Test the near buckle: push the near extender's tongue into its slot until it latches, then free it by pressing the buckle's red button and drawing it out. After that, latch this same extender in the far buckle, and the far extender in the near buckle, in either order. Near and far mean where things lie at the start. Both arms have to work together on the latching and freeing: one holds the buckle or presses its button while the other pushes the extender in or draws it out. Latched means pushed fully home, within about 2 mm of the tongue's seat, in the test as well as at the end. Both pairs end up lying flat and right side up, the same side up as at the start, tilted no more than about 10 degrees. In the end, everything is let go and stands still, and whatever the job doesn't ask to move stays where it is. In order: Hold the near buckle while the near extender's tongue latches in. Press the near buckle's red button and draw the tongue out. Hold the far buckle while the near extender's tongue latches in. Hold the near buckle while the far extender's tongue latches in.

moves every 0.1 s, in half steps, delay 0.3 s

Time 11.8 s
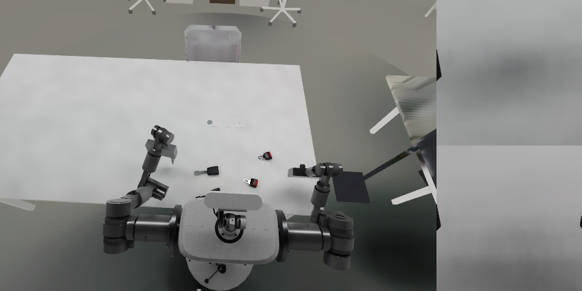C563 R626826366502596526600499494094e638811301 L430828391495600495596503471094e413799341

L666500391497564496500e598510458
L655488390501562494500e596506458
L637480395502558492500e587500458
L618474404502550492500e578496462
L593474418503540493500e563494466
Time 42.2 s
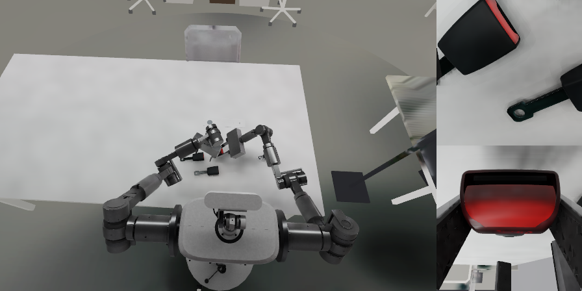C563 R509831408431572492513501401050e591784342 L486827398485599500583513446094e436775362

L534512457494556490500e507528477
L532510458495554491500e506526478
L528508460497550492500e504524478
L526506464497544492500e503522479
L521504470499536493500e502518483
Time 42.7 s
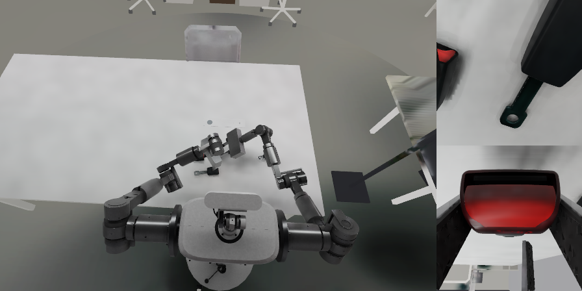C563 R509831408431572492513501401050e591784342 L495831387493600501544504410094e437782356

L515502478500526496500e502514487
L509502486499516497500e502508492
L504502495499506497500e499504497
hold
hold
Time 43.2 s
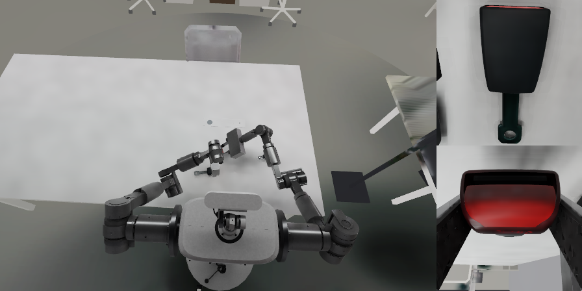C563 R509831408431572492513501401050e591784342 L500832380499600501512501401094e438787352

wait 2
L502508501
L503516504
L501518503
L500520500
L500520500500500500493
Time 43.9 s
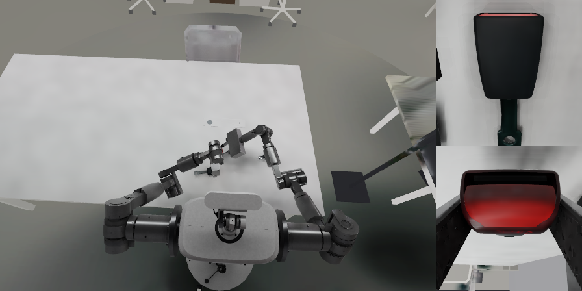C563 R509831408431572492513501401050e591784342 L502833379501600500510500401094e438788351

L500520500500500500493e505514485
L500520500500500500486e506514483
L501518498500500500486
L500512500500500500488
L500510500500500500492
